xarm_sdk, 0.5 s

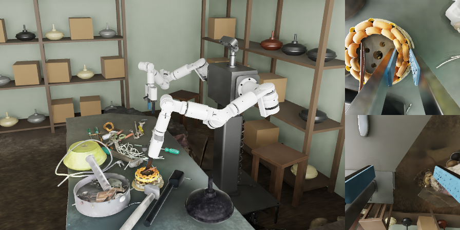R 412 -414 48, 1 3 -100, 3 -100 -3, 94. L 679 428 65, 29 -10 -95, -34 -94 0, 19. Camera 1035 1737 821, -32 -88 -34, -94 34 0
right.set_servo_cartesian([411.5, -413.5, 48.4, -178.5, -0.8, 1.6])
right.set_gripper_position(850)
left.set_servo_cartesian([678.7, 428.2, 65.3, -179.9, -17.8, -20.0])
left.set_gripper_position(175)

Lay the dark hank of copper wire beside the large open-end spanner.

right.set_servo_cartesian([411.6, -413.5, 48.4, -178.6, -0.8, 1.6])
left.set_servo_cartesian([679.4, 428.4, 65.4, -179.8, -17.9, -20.2])
left.set_gripper_position(305)
